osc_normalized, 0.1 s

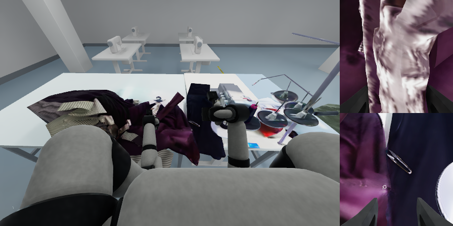R 489 -143 276, 70 6 -71, 7 -100 -1, 37. L 567 202 64, 52 13 -85, 15 -99 -6, 53. Base. Camera 64 57 706, 71 0 -70, 0 -100 0

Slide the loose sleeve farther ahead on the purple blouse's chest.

[0.000, 0.000, 0.000, 0.000, 0.000, 0.000, 0.20, 0.000, 0.000, 0.000, 0.000, 0.000, 0.000, -1.00, 0.000, 0.000, 0.000]
